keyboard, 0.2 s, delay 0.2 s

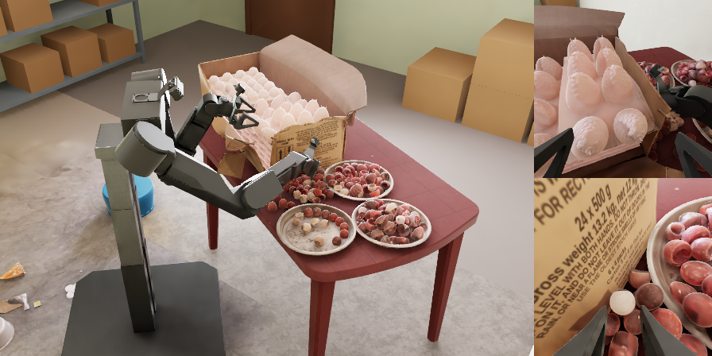R 169 1153 1762, 36 59 72, 83 15 -54, 32. L -48 953 1791, 92 37 13, 14 1 -99, 99. Camera 1217, 0 56 83, 100 0 0

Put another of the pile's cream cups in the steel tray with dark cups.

R> d2 f5 w2 x1
